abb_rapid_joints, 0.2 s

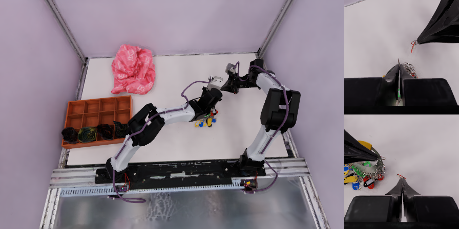R joints -10 108 77 -40 -59 -69, 411 -246 108, 31 82 -49, 94 -35 2, 2. L joints -60 128 94 7 -33 -14, 373 -175 109, 85 -37 -38, -41 -91 -2, 2. Camera -177 47 947, 47 -2 -89, -5 -100 0
T_ROB_R: MoveAbsJ [-9.9,108.2,77.0,-39.6,-58.6,-69.2], vmax, fine, tool0;
T_ROB_R: g_MoveTo 1.9;
T_ROB_L: MoveAbsJ [-60.2,127.9,94.4,6.6,-33.5,-14.3], vmax, fine, tool0;
T_ROB_L: g_MoveTo 2.0;

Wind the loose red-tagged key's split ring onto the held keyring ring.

T_ROB_R: g_MoveTo 0.0;
T_ROB_L: MoveAbsJ [-61.5,130.5,91.6,18.0,-39.0,-12.2], vmax, fine, tool0;
T_ROB_L: g_MoveTo 0.0;
